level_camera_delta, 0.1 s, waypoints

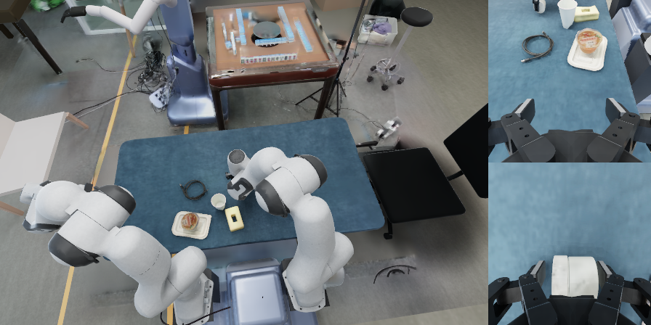R -58 1202 606, -1 98 19, 99 -1 14, 62. L -596 1037 387, 70 71 9, 13 0 -99, 85. Camera 1233, -2 86 50, 100 3 0

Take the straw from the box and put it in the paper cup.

R501500498500501500501 L500499500500500501501
